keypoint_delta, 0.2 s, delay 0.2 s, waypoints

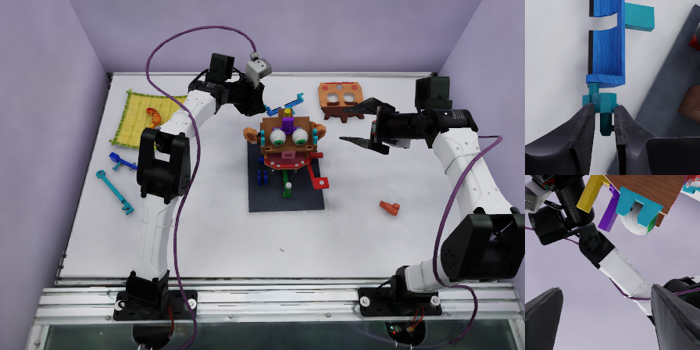R 208 684 520, -71 58 40, -11 47 -88, 60. L 6 847 709, 75 53 39, 53 -13 -84, 15. Camera 954, 1 87 49, 100 -1 0

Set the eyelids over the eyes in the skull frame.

R491459465441372457463449524 L483357445517464498534472470
